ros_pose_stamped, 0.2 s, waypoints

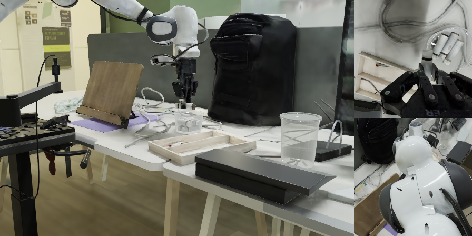R 511 -545 114, -5 -5 -100, 99 16 -5, 23. Camera -435 -1421 337, 70 68 -21, 70 -72 0
pose: {position: {x: 0.5107, y: -0.5450, z: 0.1140}, orientation: {x: -0.646, y: -0.762, z: 0.033, w: 0.002}}
gripper: {position: 0.0233}

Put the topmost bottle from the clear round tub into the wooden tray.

pose: {position: {x: 0.4826, y: -0.5725, z: 0.1254}, orientation: {x: -0.569, y: -0.821, z: 0.045, w: 0.001}}
gripper: {position: 0.0000}
